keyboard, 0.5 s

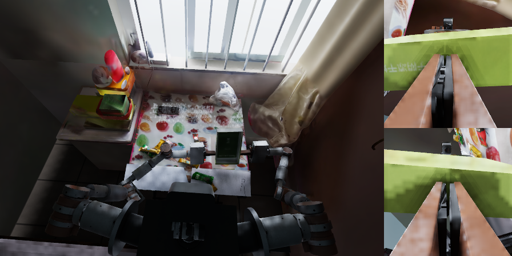R 326 1129 529, -100 1 -4, 3 92 -39, 2. L 145 1131 527, 100 1 5, -1 -92 39, 1. Camera 1249, 1 85 53, 100 -1 0

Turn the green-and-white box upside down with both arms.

R> w1 i60 j2 L> r2 i60 j3
